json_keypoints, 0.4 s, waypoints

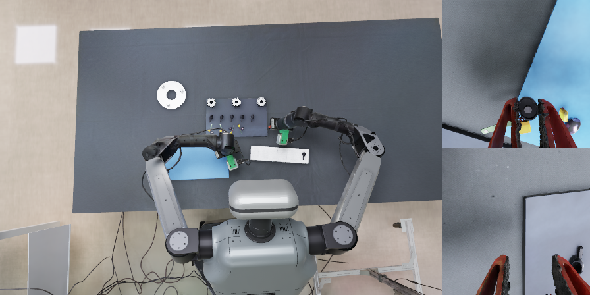R 444 -137 62, 1 35 -94, 4 94 35, 27. L 341 78 45, -4 -4 -100, -30 95 -2, 13. Camera 170 116 1482, 13 -1 -99, -4 -100 0
{"right": {"points": [442.6, -178.3, 174.1, 442.9, -158.9, 53.4, 444.7, -114.4, 69.9]}, "left": {"points": [345.4, 82.7, 164.5, 335.9, 94.0, 44.3, 345.6, 62.7, 45.0]}}

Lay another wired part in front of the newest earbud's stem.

{"right": {"points": [397.9, -212.9, 172.9, 397.7, -208.8, 50.6, 400.7, -162.0, 61.6]}, "left": {"points": [376.9, 36.0, 167.1, 373.6, 29.6, 46.9, 387.1, 15.0, 49.0]}}
